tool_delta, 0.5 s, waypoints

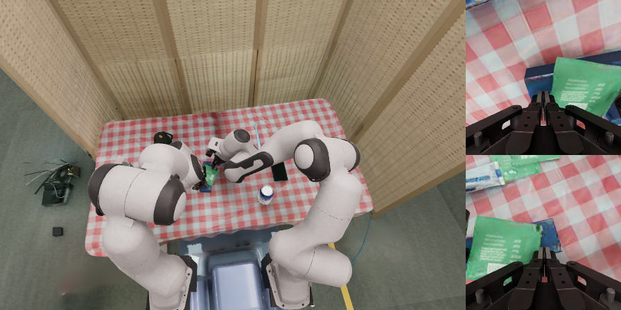R -89 1142 584, -41 91 7, 27 4 96, 1. L -128 1140 476, 27 96 -5, 26 -2 97, 1. Camera 1202, 1 87 49, 100 -1 0

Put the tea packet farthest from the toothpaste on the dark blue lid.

R516499498502502498499 L499495490496501500499
